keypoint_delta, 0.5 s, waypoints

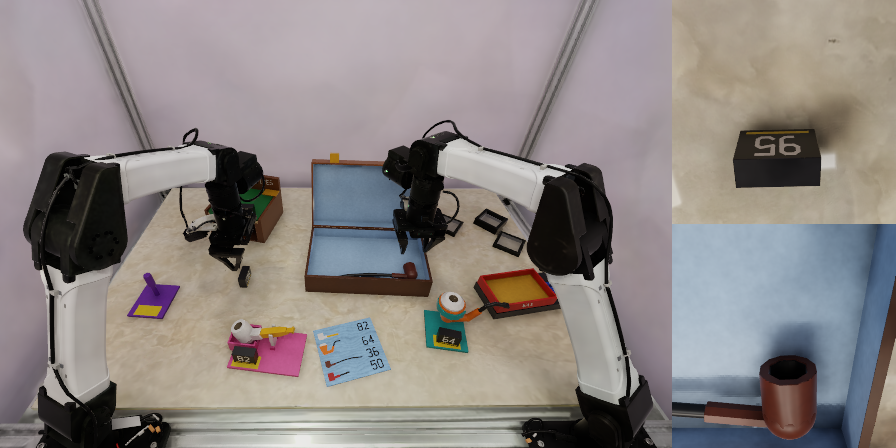R 181 523 532, 2 100 0, 100 -2 4, 46. L -216 542 531, 1 100 0, 6 0 100, 75. Camera 638, 1 65 76, 100 -1 0

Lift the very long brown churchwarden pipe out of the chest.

R504569498500501495509498496 L498580496498502498497497489
